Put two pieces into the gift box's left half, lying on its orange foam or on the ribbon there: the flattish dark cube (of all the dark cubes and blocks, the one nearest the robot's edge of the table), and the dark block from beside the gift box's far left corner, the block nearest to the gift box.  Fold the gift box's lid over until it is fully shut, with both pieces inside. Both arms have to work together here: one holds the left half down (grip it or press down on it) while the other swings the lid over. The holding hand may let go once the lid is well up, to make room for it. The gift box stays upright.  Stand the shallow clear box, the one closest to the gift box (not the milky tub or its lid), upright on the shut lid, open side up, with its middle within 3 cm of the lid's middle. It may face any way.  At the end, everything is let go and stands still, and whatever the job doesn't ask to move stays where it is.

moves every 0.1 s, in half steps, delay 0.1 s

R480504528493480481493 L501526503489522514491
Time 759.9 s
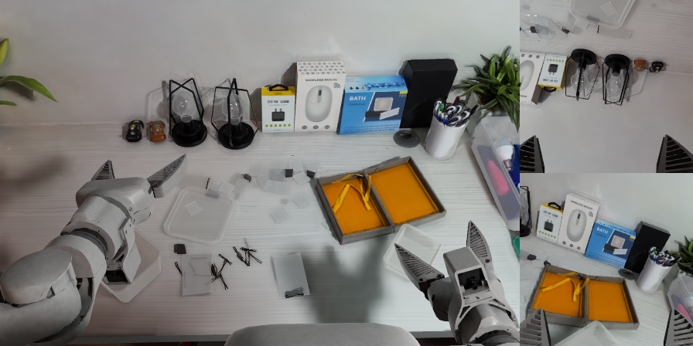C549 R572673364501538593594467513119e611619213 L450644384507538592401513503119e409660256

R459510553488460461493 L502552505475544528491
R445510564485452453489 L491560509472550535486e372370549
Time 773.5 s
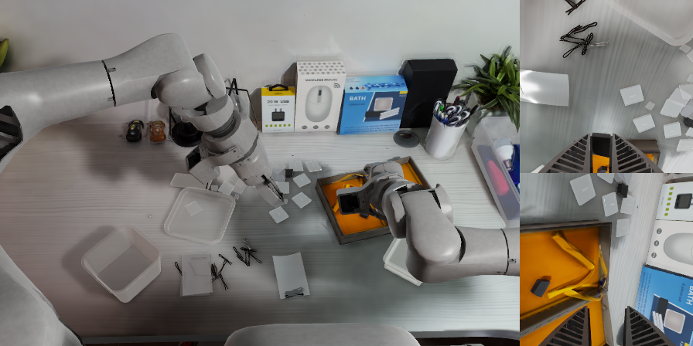C549 R556693416504564577487424564034e618637308 L505688397540591510477499597018e414577342

R578554440530572548500e358722269
R604558432530572548500e360680257 L534516508
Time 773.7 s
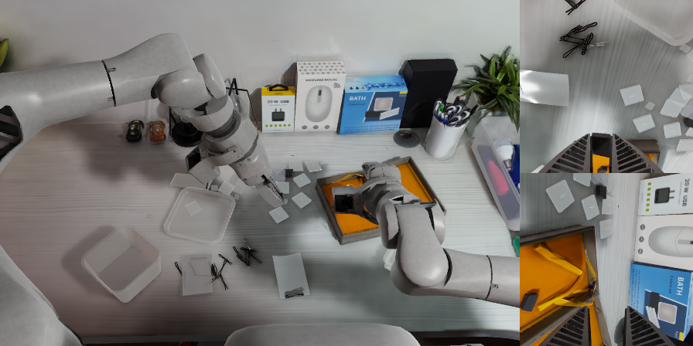C549 R554692417505557582502418557034e611651299 L505688397540591510477499597018e414578342

R625564425527568546500e360636252 L570532516
R645564421517540528511e427564256 L590540512
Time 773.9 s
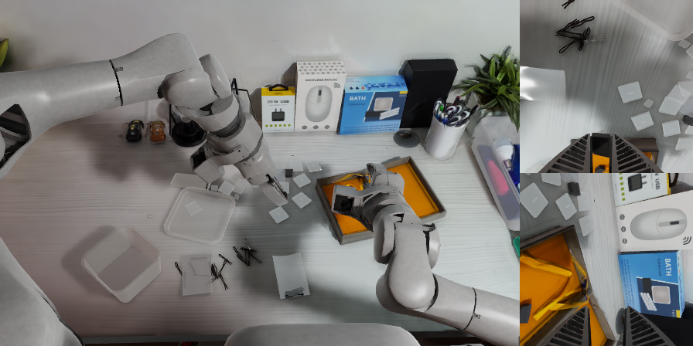C549 R558692416510551585517415549034e604660288 L509690399539591511476499597018e417578344

R644562418508512511511e496496278 L592540511
R630552425497478492514e580422316 L592538511
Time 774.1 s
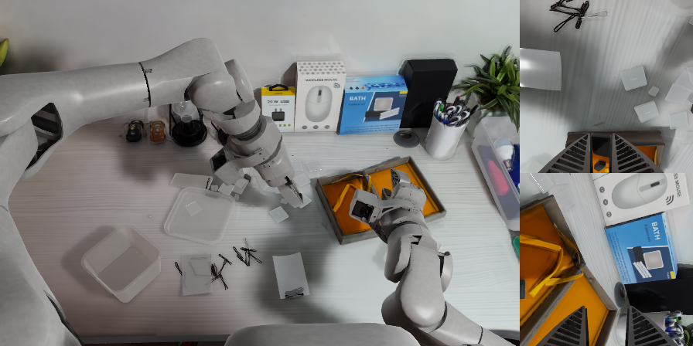C549 R575695411516545588529413539043e601664265 L520695401539591511476499597018e427582348

R567538444493472488510e580422390 L558522504e543528516
R553526455493462483506e588398423 L561524503e547530514
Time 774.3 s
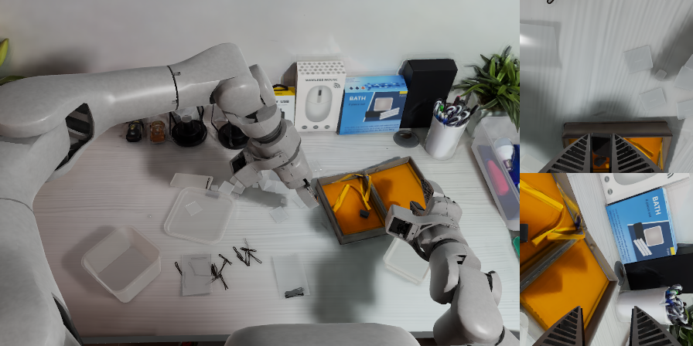C549 R584697407511546588524412542050e605659255 L526696402539591511477499597018e432584350

R538514472494470488500 L535524501
R547526463490464484509 L553526501
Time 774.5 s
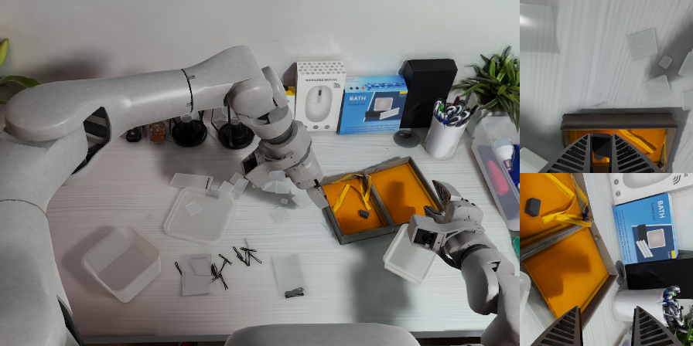C549 R589697404504546589514412545052e613651249 L530699403540591510477499597018e436586352

R538514476494472488509 L536516508
R548526465492466485505 L557524505
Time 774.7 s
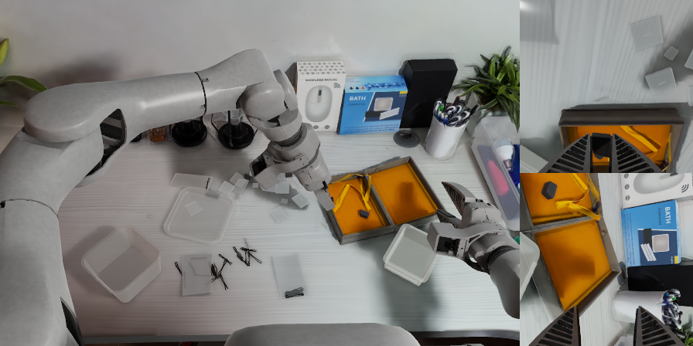C549 R596698402495548588502412548060e619641245 L536701404539591510477499597018e442588352

R540512477494474490500 L539518506
R517520479495488497500 L523510493
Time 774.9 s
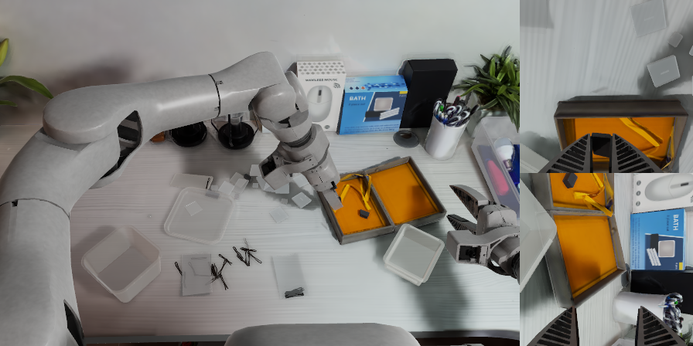C549 R601698400489550586493413549060e622637243 L540703405539591510477499597018e446589353

R497508492 L504502497
R499496502
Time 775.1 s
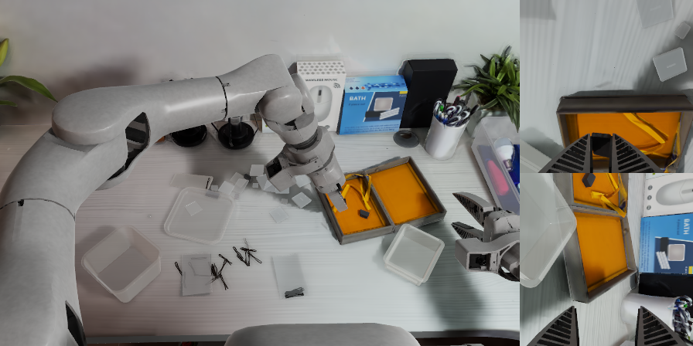C549 R601700398487551585492414550060e622636242 L540703405539591510477499597018e447589353

R498494504
R498494504
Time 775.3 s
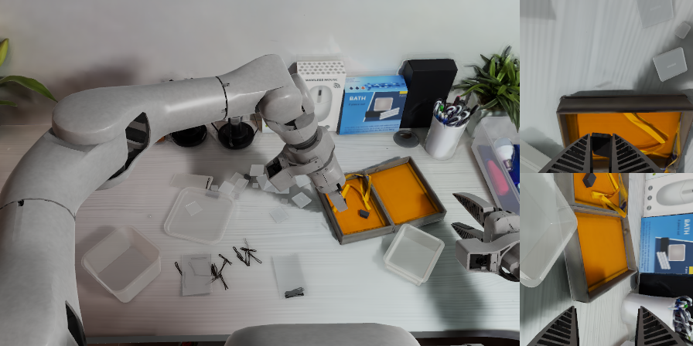C549 R601700398487551585492414550060e622636242 L540703405539591510477499597018e447589353

R498494504
R499496502
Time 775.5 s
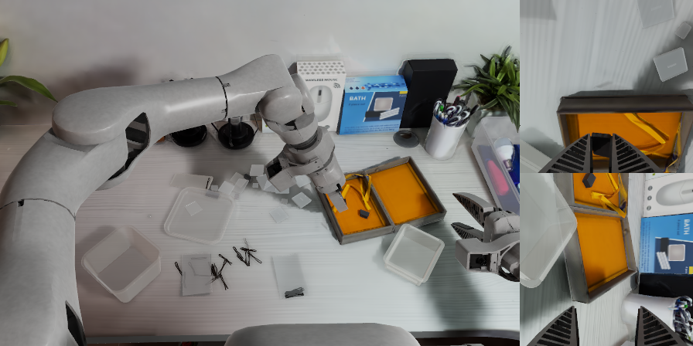C549 R601700398487550585493414550060e622636242 L540703404540591510477499597018e447589353

hold
hold
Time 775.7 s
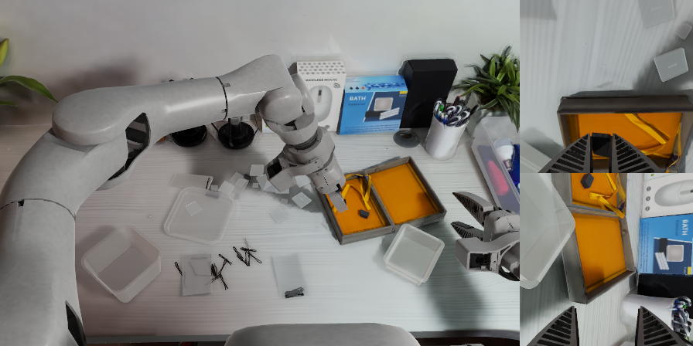C549 R601699399487550586493413550060e622636242 L540703404540591510477499597018e448590353

hold
R499510506 L518536504
R497522512 L535572506
R497526516 L530564497
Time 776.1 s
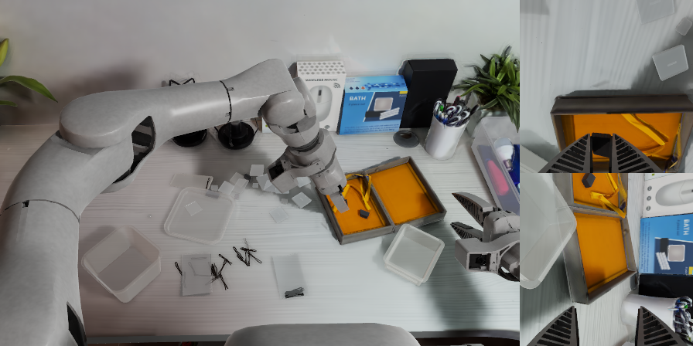C549 R600702399486550585493414550060e622636244 L543710406539591511476499597018e451593353

R501522521 L520538494
R501522521 L509516500500498500517
